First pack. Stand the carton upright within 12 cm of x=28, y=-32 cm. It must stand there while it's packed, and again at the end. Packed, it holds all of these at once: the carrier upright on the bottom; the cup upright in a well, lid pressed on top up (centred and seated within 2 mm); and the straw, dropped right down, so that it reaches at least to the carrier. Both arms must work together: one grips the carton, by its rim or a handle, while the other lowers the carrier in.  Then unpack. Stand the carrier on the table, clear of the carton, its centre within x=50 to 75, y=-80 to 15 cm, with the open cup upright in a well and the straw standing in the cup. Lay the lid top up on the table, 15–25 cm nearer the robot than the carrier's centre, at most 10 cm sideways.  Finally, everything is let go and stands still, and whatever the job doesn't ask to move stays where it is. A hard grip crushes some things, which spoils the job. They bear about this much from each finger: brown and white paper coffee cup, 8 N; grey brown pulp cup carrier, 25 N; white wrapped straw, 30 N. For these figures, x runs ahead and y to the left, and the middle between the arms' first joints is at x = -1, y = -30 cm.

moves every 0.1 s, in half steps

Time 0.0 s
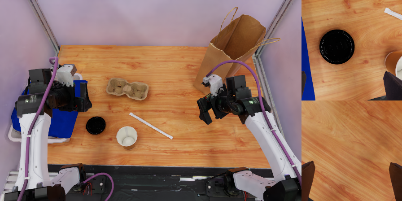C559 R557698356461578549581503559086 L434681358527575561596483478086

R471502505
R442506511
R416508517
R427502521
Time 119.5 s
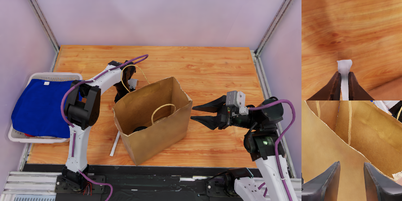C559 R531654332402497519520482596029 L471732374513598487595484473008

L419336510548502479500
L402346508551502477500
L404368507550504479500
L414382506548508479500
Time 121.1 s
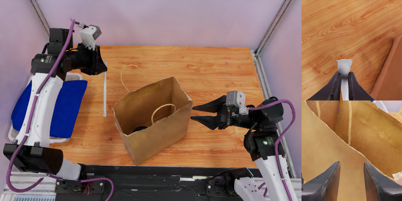C559 R531654332402497519520482596029 L461657384556557560581479445008

L558362532554510477500
L563356532556510476500
L579334532561512474500
L562356525553510480500
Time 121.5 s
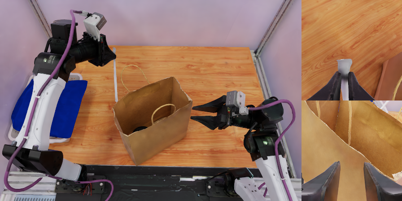C559 R531654332402497519520482596029 L471643387565540565575483436008

L563356527554510477500
L566364530551510477500
L587354525553514476500
L600338516556516474500
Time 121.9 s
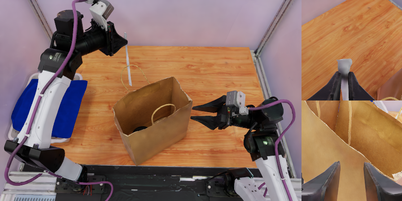C559 R531654332402497519520482596029 L484628390573522565568488427008

L565366510548508479500
L560370497546508480500
L564372488541508480500
L571378472538512482500
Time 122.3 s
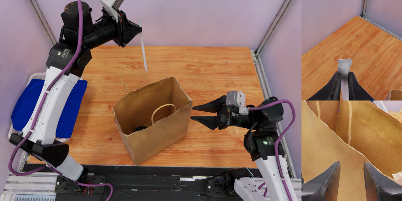C559 R531654332402497519520482596029 L496614388580506559560495420008

L574392457533514484500
L561416453524512489500
L534432470520504491500
L531450465513504495500
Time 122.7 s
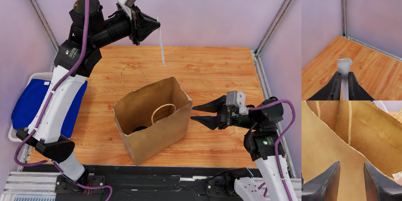C559 R531654332402497519520482596029 L508604380587498550550500413008

L531472456507504501500
L540476439504508503500
L529478452505506502500
L524488457503504505500
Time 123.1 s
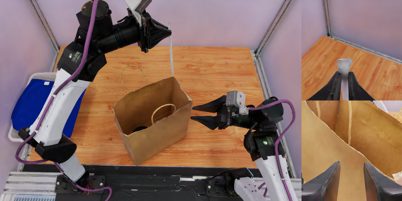C559 R531654332402497519520482596029 L515603369591500542542499409008

L527498458502504508500
L536502446500506509500
L539524447499508514500
L532544462496504518500
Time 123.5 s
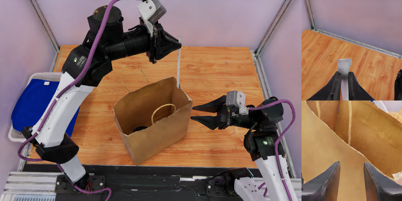C559 R531654332402497519520482596029 L522606359594507534534498406008

L519546485496498518500
L513564502496494518500
L508580514497492520500
L503580519498492517500
